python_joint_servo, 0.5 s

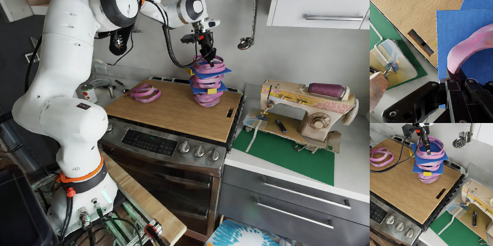R joints 24 32 -20 -76 -7 111 31, 735 53 307, 11 -30 -95, 38 89 -24, 7. Camera -78 -518 646, 59 56 -59, 68 -73 -2
arm.servo_j([0.425, 0.562, -0.352, -1.326, -0.130, 1.945, 0.540])
arm.gripper.move(0.007)

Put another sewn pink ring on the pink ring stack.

arm.servo_j([0.432, 0.559, -0.359, -1.330, -0.149, 1.944, 0.556])
arm.gripper.move(0.028)
